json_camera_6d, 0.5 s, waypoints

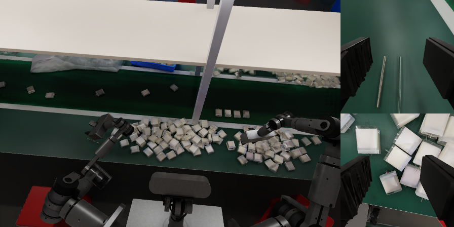R 436 158 1160, -4 38 92, 99 -13 10, 51. L -475 94 1236, -74 17 65, 32 -76 56, 55. Camera 1179, 2 -56 -83
{"right": {"position": [0.436, 0.158, 1.160], "rotation": [-0.158, -0.915, 0.370, 0.987, -0.131, 0.096], "gripper": 0.051}, "left": {"position": [-0.475, 0.094, 1.236], "rotation": [-0.589, -0.624, -0.514, 0.318, -0.764, 0.562], "gripper": 0.055}}

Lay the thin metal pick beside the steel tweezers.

{"done": true}
